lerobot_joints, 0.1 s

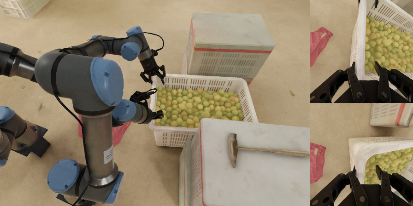R joints -80 -115 -91 -78 65 -4, 621 -216 281, -3 -48 -87, 51 -76 40, 56. L joints -152 -116 -104 -25 110 -84, 426 -326 284, 53 -8 -84, 52 -76 40, 56. Camera 42 -585 1073, 48 32 -82, 56 -83 0
{"right_j1.pos": -79.6, "right_j2.pos": -115.3, "right_j3.pos": -91.2, "right_j4.pos": -77.6, "right_j5.pos": 64.6, "right_j6.pos": -4.1, "right_grip.pos": 64, "left_j1.pos": -151.6, "left_j2.pos": -115.8, "left_j3.pos": -103.5, "left_j4.pos": -24.7, "left_j5.pos": 110.2, "left_j6.pos": -83.6, "left_grip.pos": 64}

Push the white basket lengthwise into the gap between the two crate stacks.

{"right_j1.pos": -79.9, "right_j2.pos": -115.3, "right_j3.pos": -91.2, "right_j4.pos": -77.5, "right_j5.pos": 64.6, "right_j6.pos": -4.2, "right_grip.pos": 64, "left_j1.pos": -151.7, "left_j2.pos": -116.1, "left_j3.pos": -102.9, "left_j4.pos": -25.1, "left_j5.pos": 110.2, "left_j6.pos": -83.6, "left_grip.pos": 64}
